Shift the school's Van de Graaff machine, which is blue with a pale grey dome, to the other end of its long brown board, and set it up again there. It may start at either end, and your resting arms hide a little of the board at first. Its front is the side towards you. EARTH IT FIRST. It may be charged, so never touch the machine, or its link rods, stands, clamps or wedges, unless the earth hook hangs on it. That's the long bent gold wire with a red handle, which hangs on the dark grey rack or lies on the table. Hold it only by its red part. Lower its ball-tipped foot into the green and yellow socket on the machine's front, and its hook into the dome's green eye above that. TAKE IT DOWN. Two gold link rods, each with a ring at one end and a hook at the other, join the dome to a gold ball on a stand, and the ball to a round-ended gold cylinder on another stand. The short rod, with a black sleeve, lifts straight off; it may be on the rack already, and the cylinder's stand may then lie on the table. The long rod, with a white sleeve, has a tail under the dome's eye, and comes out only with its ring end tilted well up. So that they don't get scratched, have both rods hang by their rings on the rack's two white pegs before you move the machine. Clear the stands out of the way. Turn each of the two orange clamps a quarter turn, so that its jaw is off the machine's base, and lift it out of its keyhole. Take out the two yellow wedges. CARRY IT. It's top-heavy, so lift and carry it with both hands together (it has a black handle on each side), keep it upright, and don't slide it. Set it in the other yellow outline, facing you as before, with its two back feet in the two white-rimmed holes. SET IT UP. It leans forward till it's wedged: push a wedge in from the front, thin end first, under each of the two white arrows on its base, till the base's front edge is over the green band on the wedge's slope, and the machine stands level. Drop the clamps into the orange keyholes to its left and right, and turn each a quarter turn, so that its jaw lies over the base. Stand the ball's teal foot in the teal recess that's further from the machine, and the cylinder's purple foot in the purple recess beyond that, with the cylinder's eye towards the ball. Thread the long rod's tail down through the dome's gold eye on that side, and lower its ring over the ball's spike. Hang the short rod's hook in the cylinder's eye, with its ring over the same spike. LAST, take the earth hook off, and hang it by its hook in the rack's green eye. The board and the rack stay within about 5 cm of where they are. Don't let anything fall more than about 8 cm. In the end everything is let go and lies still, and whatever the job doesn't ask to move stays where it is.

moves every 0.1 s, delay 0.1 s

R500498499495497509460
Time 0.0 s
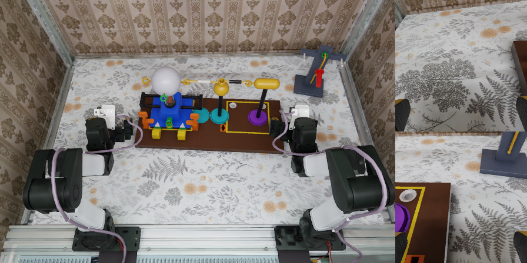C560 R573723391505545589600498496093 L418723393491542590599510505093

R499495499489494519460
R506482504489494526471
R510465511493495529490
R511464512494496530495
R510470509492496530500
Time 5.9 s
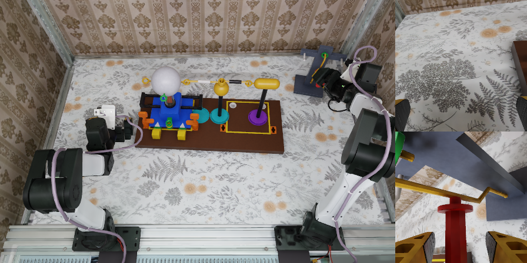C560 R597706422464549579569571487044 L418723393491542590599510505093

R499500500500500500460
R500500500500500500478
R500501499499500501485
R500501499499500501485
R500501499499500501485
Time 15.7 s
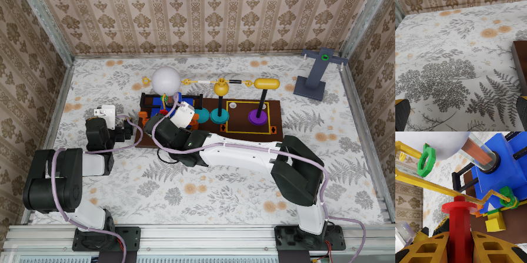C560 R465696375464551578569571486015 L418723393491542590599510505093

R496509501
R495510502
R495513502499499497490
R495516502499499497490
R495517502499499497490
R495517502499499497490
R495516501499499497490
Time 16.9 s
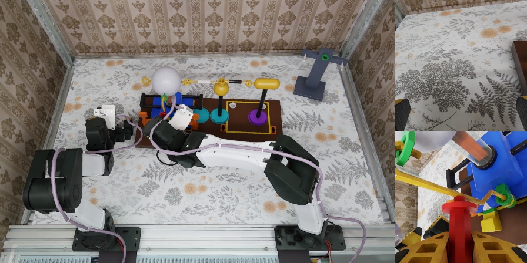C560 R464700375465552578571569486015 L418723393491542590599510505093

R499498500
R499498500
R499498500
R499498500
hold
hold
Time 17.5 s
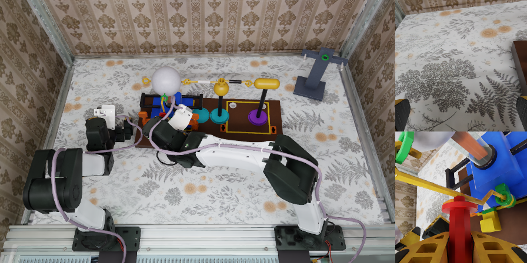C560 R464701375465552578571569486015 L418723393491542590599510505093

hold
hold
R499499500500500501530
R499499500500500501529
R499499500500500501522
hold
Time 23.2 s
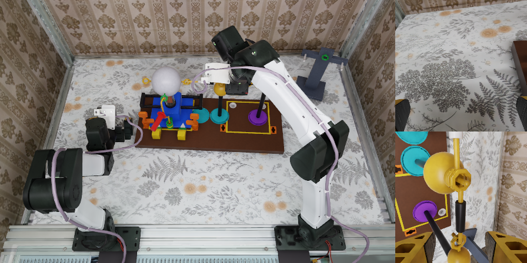C560 R522678397501586551505449586043 L418723393491542590599510505093

R502504498
R500503499
R499503499
R499502500
R499502500
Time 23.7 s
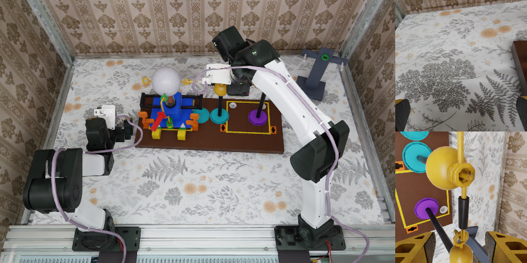C560 R523679396502587550504450586043 L418723393491542590599510505093

R499502500
hold
hold
hold
R499506507503501500484
R499510513505502500484
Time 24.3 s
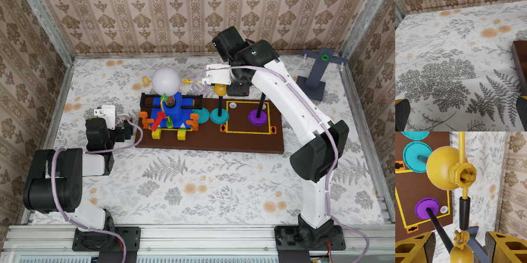C560 R523679396503587549504450587040 L418723393491542590599510505093

R498510518507503500492
R496501521510503502500
R496495520510503503500
R497498516507502503500
R498499513505502503500
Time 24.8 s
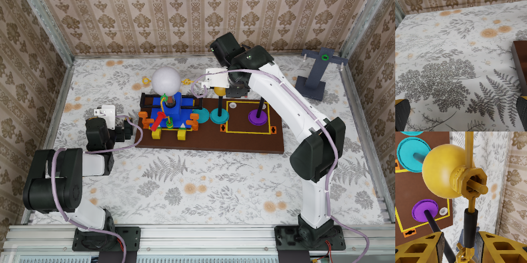C560 R524685398506586551504449586028 L418723393491542590599510505093

R499503512504502502500
R499505511503501502500
R499505510503501501500
R499503510503501502500
R498500509503501502500
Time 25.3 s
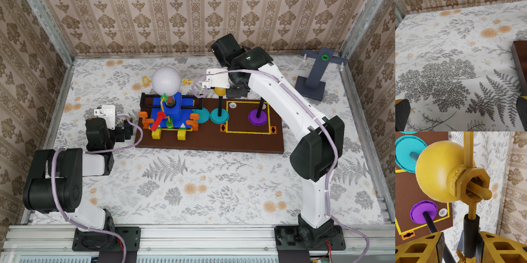C560 R524687400507586550505449586028 L418723393491542590599510505093

R497498509504501502500
R497497508504500502500
R497496508504500502500
R497496508504500502500
R497496508504500502500
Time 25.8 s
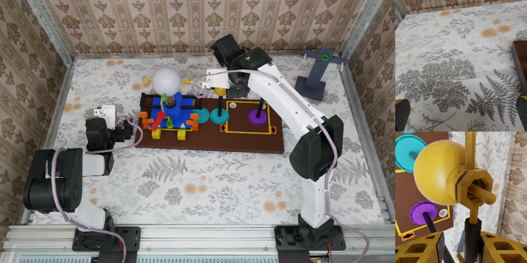C560 R524688400507586550505449586028 L418723393491542590599510505093

R498496507503500502500
R499497504
R499498502
hold
hold
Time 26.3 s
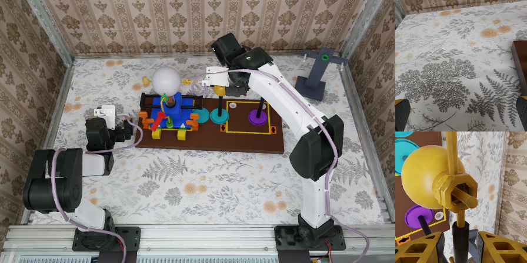C560 R524687402505585553507447585028 L418723393491542590599510505093

hold
R499500500500500500472
R499500500500500500472
R499500500500500500490
R500500500500500500490
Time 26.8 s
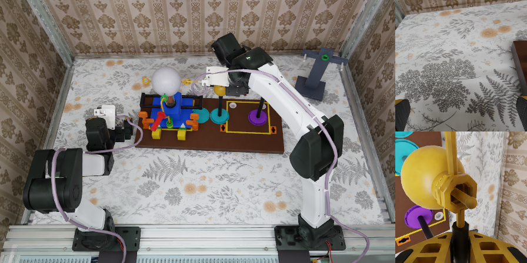C560 R524687402505585553507447584011 L418723393491542590599510505093

R500500500500500500490
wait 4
R501493497499500499490
R503487494497500498490
R504481494498500498490
R505478491497500498490
R507476493499502499490
R507474496501503500490
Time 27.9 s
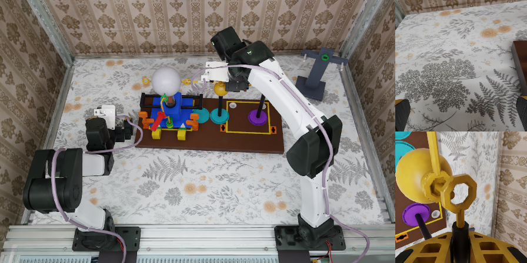C560 R523682403505584554507446584011 L418723393491542590599510505093

R520465495506509503490
R532455495511516506490
R542447497515520508490
R547435497520522511490
R547432498524522513490
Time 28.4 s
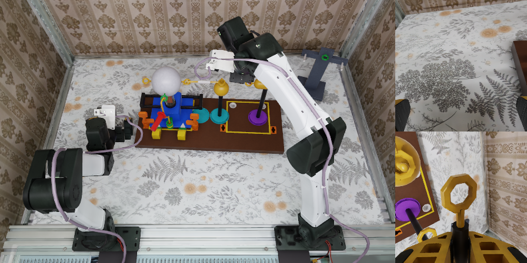C560 R529673405509580559519440578011 L418723393491542590599510505093

R544438502526522514490
R541452506525522514490
R539462511525522515490
R538469512526522515490
R538470512527521515490
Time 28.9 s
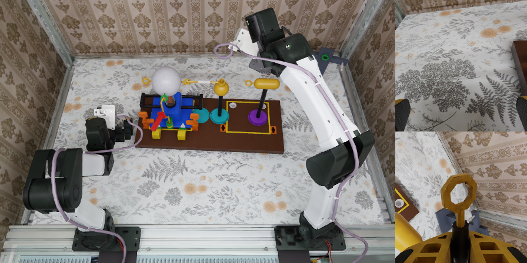C560 R545661408517567572543429555011 L418723393491542590599510505093

R538469510529521515490
R539467510531521515490
R540470507532521515490
R540471506532521515490
R541473503532521515490
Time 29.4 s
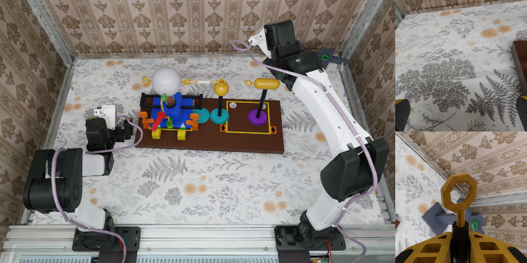C560 R560663412529553579561426527011 L418723393491542590599510505093

R541473502533520515490
R542475498534520514490
R542476496534520514490
R542477494535519514490
R542478492536519513490
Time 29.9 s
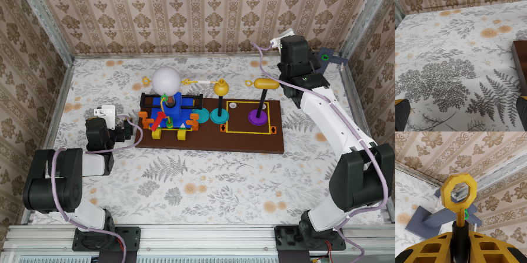C560 R576669414544538582572431494011 L418723393491542590599510505093

R542486493536518513490
R542492495536518512490
R543497495537517512490
R543500496537517511490
R542511498535516510490
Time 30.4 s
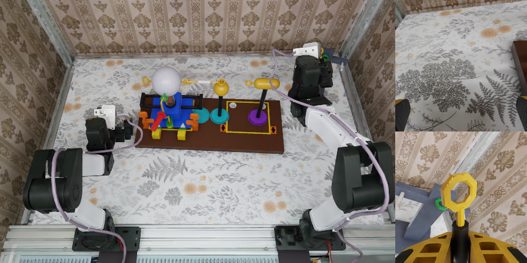C560 R592678412559521578573445460011 L418723393491542590599510505093

R540519499534515509490
R539529498530513509490
R539535498527513508490
R535531504527511509490
R530526511527510510490
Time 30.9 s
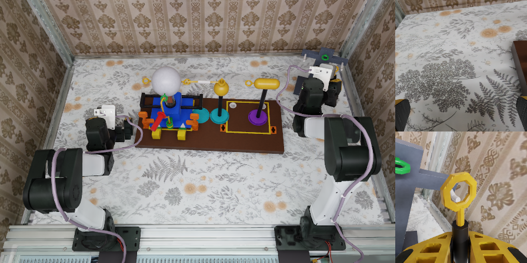C560 R609699413572511569567462436011 L418723393491542590599510505093

R518511516525506511490
R509494521524504510490
R504478517522502507490
R502477510517501504490
R502483504511501503490
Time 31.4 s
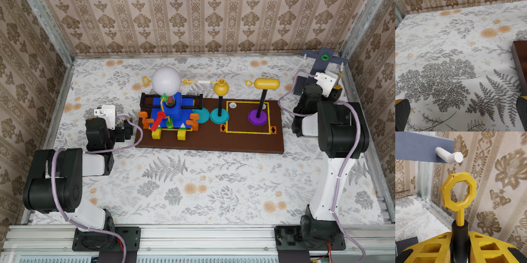C560 R615710418575508565565480427011 L418723393491542590599510505093

R502487503509501502490
R502487502508501501490
R502487502507501501490
R501489502506501501490
R501492502504501500490
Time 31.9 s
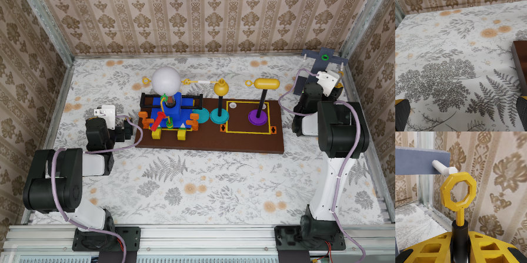C560 R615708418576505565565485426011 L418723393491542590599510505093

R501494501
R501497500
hold
hold
hold
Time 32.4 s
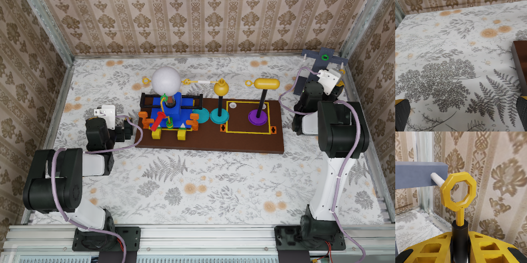C560 R615706419576503565565488425011 L418723393491542590599510505093

R500500502504500503490
R500499505508500506490
R500499505508500506490
R500501506506500505490
R500503506505500504490
R500505507504500504490
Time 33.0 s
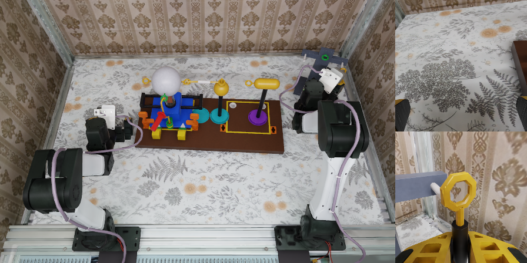C560 R615704420576502565565497424011 L418723393491542590599510505093

R500505507504500504490
R500504506504500504490
R500504506504500504490
R500505506503499503490
R500505508503499503490
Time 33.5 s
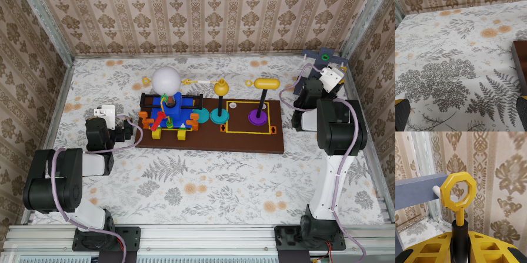C560 R615705422577501564564504423011 L418723393491542590599510505093

R499505507
R499505505
R498505503
R498505503
R498505503
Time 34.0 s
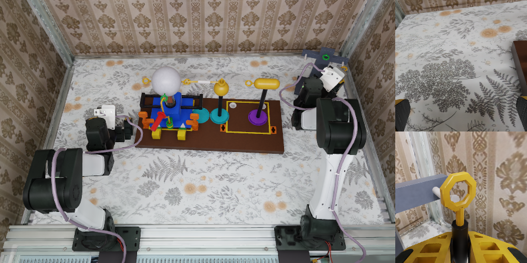C560 R616705423577500564564508423011 L418723393491542590599510505093

R498505503
R498504503
R498503502
R498502502
R498502502
R498502502
R498502502
R498502501
R499502501
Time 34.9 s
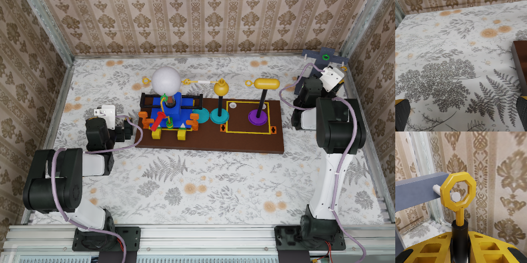C560 R616705424577500564564508423011 L418723393491542590599510505093

R499502501
hold
hold
hold
hold
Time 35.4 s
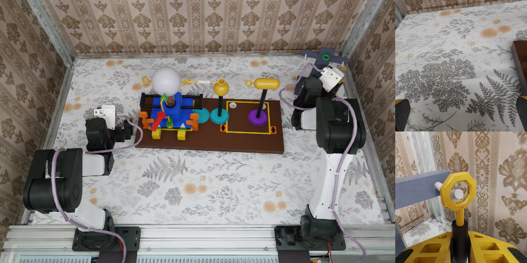C560 R616706424576501565564508424011 L418723393491542590599510505093

hold
R500494494496500496490
R499488489492500493490
R499488484488500491490
R500487480487501490490
R500483479488501490490
R500482480488501490490
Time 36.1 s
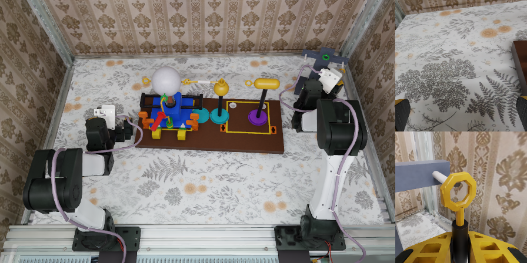C560 R615707421576504565565495424011 L418723393491542590599510505093

R500483479489501491490
R500484479491501492490
R501488487496501495490
R501492493499501498490
R501494498502501500490
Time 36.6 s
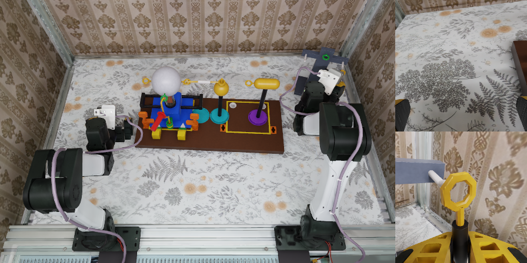C560 R615705417576505564564482425011 L418723393491542590599510505093

R502496499
R502497501503501501490
R502499504504501502490
R502501505504501502490
R502501503503501502490
R502500500503501501490
R502497499
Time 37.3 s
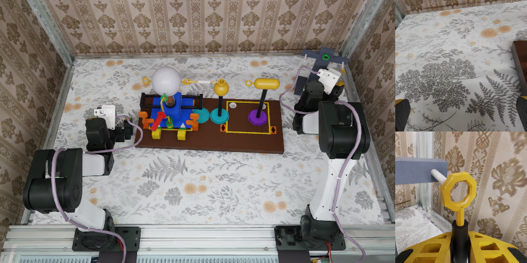C560 R615706419576505564564485425011 L418723393491542590599510505093

R502497499
R501496499
R501496499
R502496499
R502495499
R501495499
R501496499
R501497499
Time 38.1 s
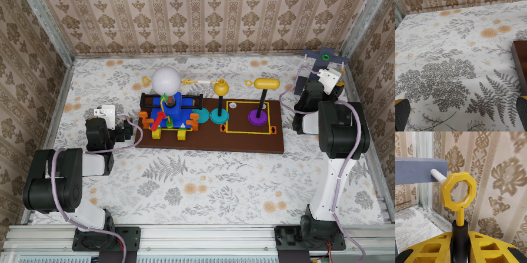C560 R615706419576505565564486425011 L418723393491542590599510505093

R501498500
hold
hold
hold
hold
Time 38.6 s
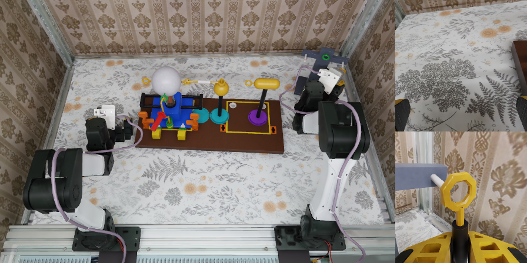C560 R615705419576504565564487425011 L418723393491542590599510505093

hold
R501501502504500504490
R501500505509500507490
R501501507510500508490
R500503508509500507490
R500503507507500506490
R499502506505500504490
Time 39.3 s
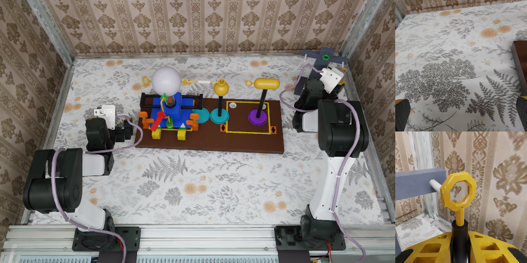C560 R616705421576503564564499424011 L418723393491542590599510505093

R499501505504500504490
R499502505504500503490
R500503506503500503490
R499504506503500503490
R499503505503500503490
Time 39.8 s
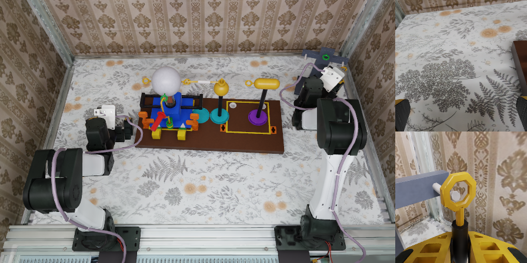C560 R616705423576502564564507424011 L418723393491542590599510505093

R499502505502500502490
R499502503
R499502502
hold
hold
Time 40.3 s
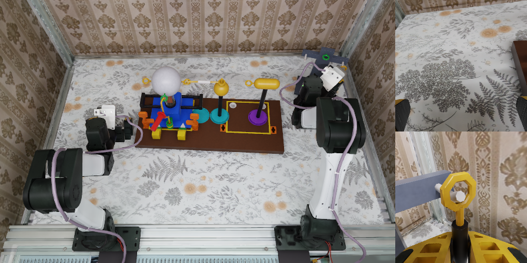C560 R616706425576502564564510424011 L418723393491542590599510505093

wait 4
R501504500494501497490
R503506500489502495490
R503507501489502494490
R503507502489502495490
R504506503492502496490
R504506504494502498490
R503506502495501498490
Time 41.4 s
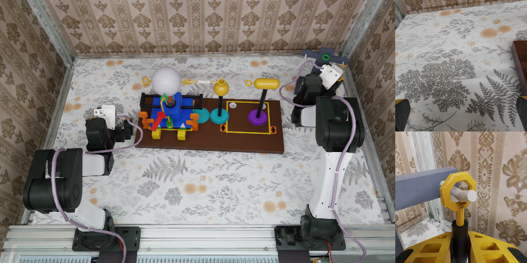C560 R616706427577502563563504423011 L418723393491542590599510505093

R503506500495501498490
R502506498495501499490
R502505498495501499490
R502505498496501499490
R503505498496501499490
R502504498496501499490
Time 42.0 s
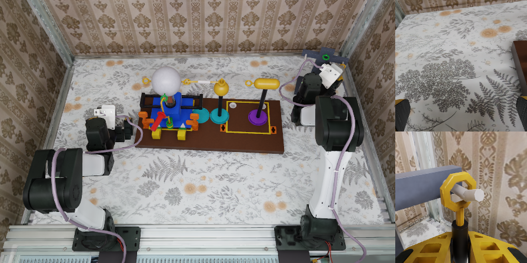C560 R617707427577502563563503423011 L418723393491542590599510505093

R502504498496501499490
R502503499
R501501499
hold
hold
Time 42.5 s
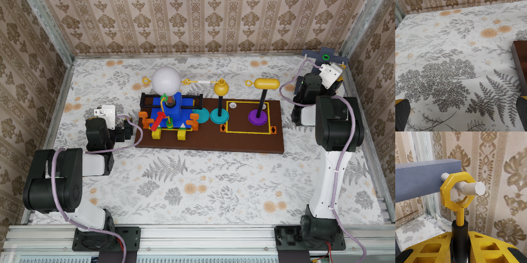C560 R617708427578504563563500422011 L418723393491542590599510505093

hold
R500499500501500500534
R500500500501500500534
R500499500501500500523
hold
hold
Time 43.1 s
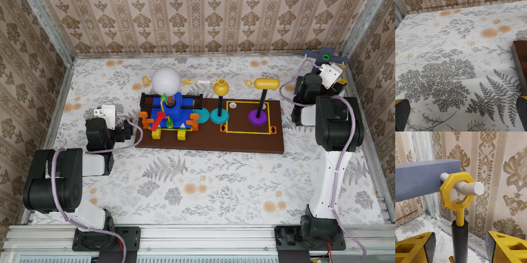C560 R617708427578504562563500422043 L418723393491542590599510505093

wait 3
R494492492503501500500
R489485484505503500500
R477486475505502500500
R466485470506501501500
R457480471507496501500
R455479472508494502500
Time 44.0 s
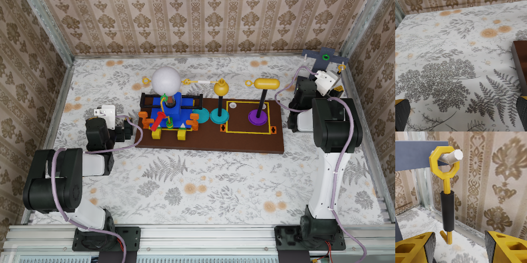C560 R612711420579505560561497421043 L418723393491542590599510505093

R464481475508494502500
R465485475507492503500
R464488474506491504500
R460490471505489504500
R469487480506491504500
